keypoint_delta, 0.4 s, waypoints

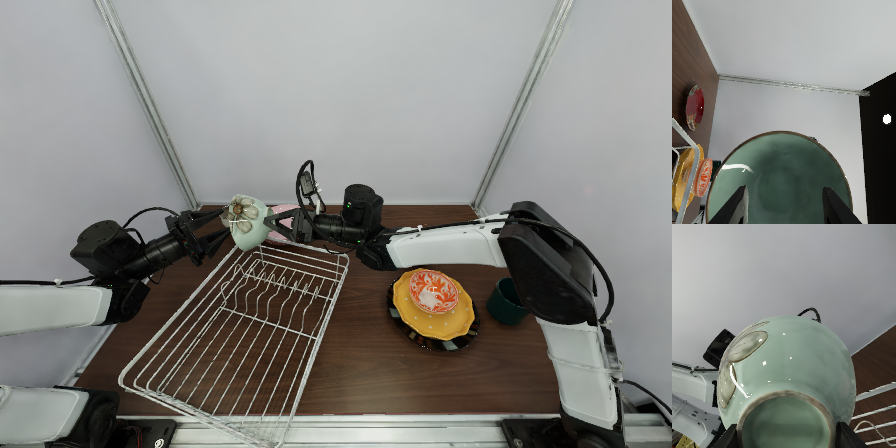R -130 324 403, -99 -7 10, 3 62 78, 53. L -246 334 414, 77 -12 62, -19 -98 4, 44. Camera 582, 0 63 77, 100 0 0

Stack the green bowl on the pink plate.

R496500527510489524500437463 L510514488492498505493489510
